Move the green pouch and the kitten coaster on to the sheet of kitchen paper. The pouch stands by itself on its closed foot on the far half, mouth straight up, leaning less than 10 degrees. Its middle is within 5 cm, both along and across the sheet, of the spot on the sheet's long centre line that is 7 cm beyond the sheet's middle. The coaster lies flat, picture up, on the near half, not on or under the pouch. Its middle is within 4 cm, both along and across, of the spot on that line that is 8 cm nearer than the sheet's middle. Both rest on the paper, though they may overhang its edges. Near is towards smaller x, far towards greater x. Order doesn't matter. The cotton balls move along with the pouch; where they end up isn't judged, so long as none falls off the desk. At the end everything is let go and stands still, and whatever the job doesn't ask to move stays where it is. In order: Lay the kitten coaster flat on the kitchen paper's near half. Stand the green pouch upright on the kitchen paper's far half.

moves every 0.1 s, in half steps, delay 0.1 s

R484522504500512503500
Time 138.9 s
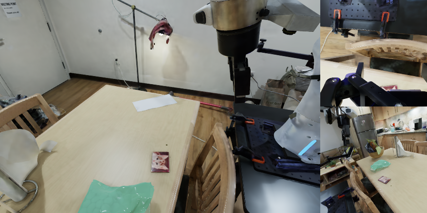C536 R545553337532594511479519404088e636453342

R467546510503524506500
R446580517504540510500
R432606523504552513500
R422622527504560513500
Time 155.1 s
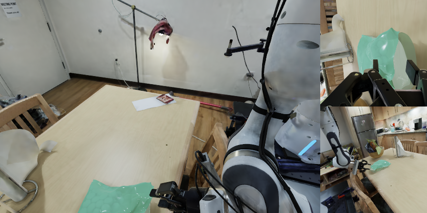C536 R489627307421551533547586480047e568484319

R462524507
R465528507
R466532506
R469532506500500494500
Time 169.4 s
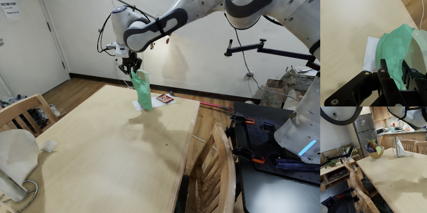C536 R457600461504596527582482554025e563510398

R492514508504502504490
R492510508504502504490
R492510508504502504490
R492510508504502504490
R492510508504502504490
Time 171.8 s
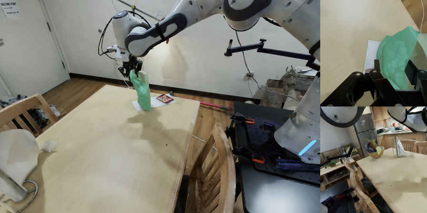C536 R456603463502595530583482552044e563511398

R501384465499500499515
R508372458497500497515
R514362449496502496540
R518360445494502494532
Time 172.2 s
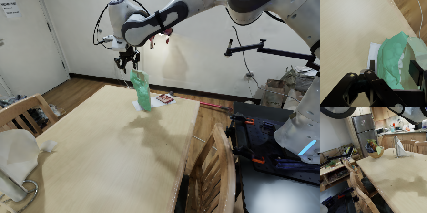C536 R453589461500595532583483552058e563505396

R518396453494502494530
R520436463494500494522
R520472472493500496512
R518492479493500496500
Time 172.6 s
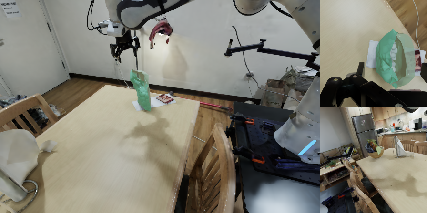C536 R453574457500595532584482552087e565498393

R517496480493500496500
R514492483492500497500
R514488486494500497500
R510486490
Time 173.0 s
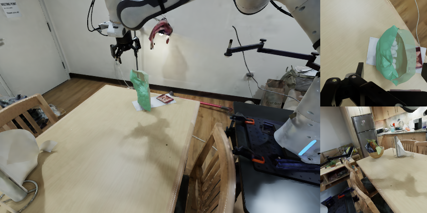C536 R454575455502595530584482552088e565497393

R507488493
R504494496
hold
hold
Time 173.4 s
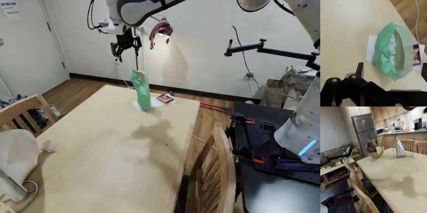C536 R456573454502595530584482552088e566495393

R499504501
R496502501
R496500501
R494500500
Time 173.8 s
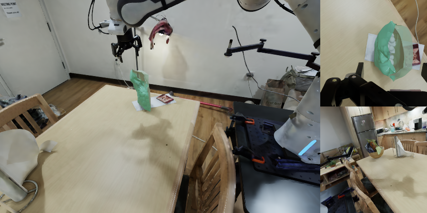C536 R456573454503596529583482552088e566495393

R496500501
R496502501
R494502503
R494502503
R494502503
R494502503
R494502503
R494502503
R494502503
R494502503
R496502501
R496502501
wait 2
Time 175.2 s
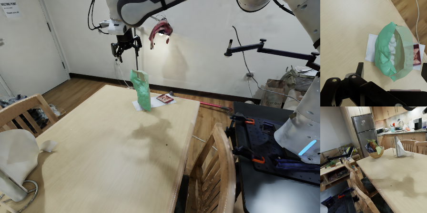C536 R456574455502596529583482552088e566496393

done
